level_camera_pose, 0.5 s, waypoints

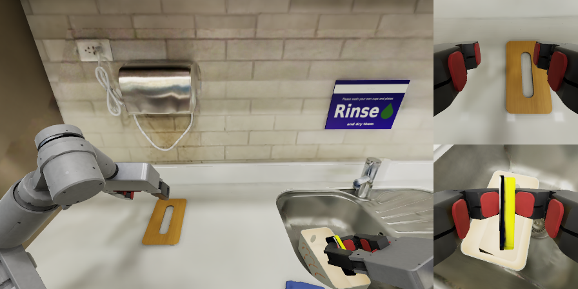R 397 630 481, -30 67 68, 92 0 40, 2. L -251 483 582, 0 77 64, 100 4 -4, 106. Base. Camera 596, 0 44 90, 100 1 0
R599657370470567568592500540002 L437621396500577564600504496106 B500500500

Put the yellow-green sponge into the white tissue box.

R598660370469567568591501540000 L437621395
